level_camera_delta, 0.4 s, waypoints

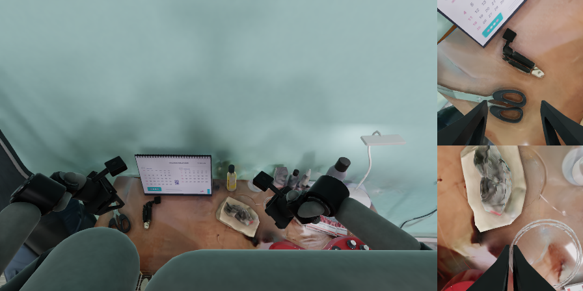R 151 602 306, -29 91 29, 69 -1 72, 4. L -299 562 326, 32 91 28, 66 0 -75, 51. Base. Camera 714, 0 72 69, 100 0 0

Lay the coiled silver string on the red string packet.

R546503498500500500496 L500500500500500500501 B500500500
